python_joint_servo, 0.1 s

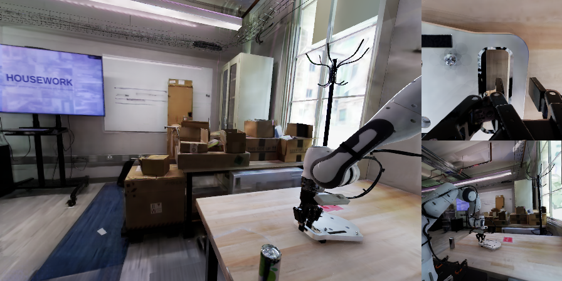R joints -41 41 31 -117 -31 147 9, 563 -70 38, -4 9 -100, 0 100 9, 34. Camera 68 525 488, 94 -31 -15, -31 -95 4
arm.servo_j([-0.723, 0.713, 0.548, -2.050, -0.544, 2.573, 0.151])
arm.gripper.move(0.034)

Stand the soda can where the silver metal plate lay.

arm.servo_j([-0.754, 0.676, 0.582, -2.059, -0.514, 2.543, 0.126])
